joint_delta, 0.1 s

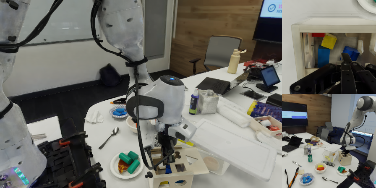R joints -13 31 -5 -137 15 169 -8, 455 -168 123, 2 1 -100, 42 91 1, 0. Camera 137 -514 651, 46 76 -45, 86 -51 0

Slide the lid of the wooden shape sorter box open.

R507533482564488456505499
